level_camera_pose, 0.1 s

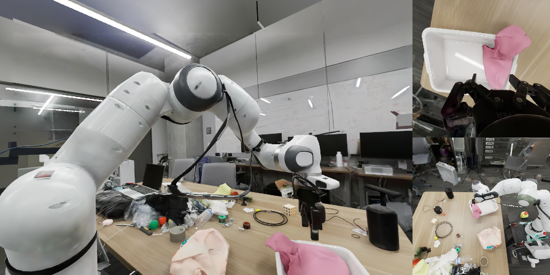R 351 338 590, -2 100 -1, 25 2 97, 84. Camera 519, 0 -3 100, 100 5 0
R588584397498600499525502597084

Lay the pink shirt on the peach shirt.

R590598399500600499525501597084
